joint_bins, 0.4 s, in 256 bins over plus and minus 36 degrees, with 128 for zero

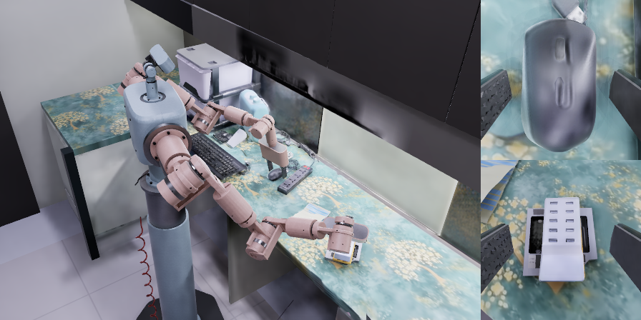R joints -57 76 143 -83 25 117 -87, 561 -483 125, 45 46 -76, 73 -69 1, 81. L joints -138 -110 152 -48 -19 86 -81, 569 101 25, 23 9 -97, 37 -93 0, 81. Camera -258 -1453 1292, 31 76 -56, 93 -38 0

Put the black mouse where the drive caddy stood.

128 128 128 128 128 128 128 255 129 128 128 129 129 126 128 254
